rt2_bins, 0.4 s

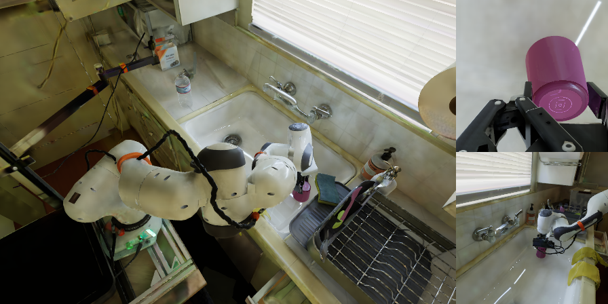R 646 -238 69, 9 -30 -95, 94 33 -2, 61. Camera 60 -463 1006, 36 50 -79, 81 -59 0

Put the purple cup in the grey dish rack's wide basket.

0 121 133 163 128 128 128 196
